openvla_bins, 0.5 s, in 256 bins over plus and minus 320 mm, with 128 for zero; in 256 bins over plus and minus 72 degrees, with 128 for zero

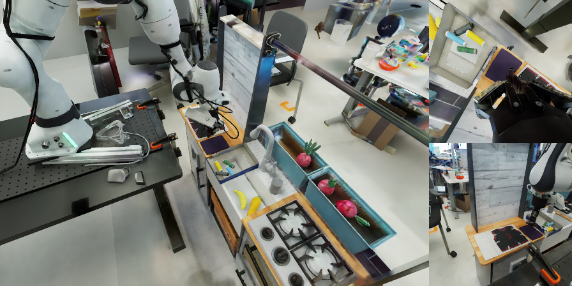R -15 -52 1045, 3 65 76, -86 -38 35, 14. Camera 811, 0 -68 -74

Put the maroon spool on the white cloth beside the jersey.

108 90 164 126 93 92 1
